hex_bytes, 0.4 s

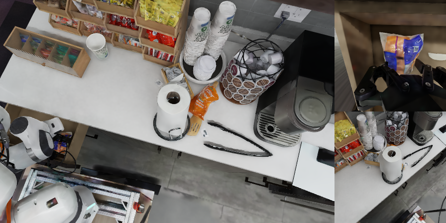R -543 1123 170, 0 100 0, -97 0 25, 74. Camera 1177, 0 96 27, 100 0 0

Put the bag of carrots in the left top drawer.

7F97FC83A8008008009ED
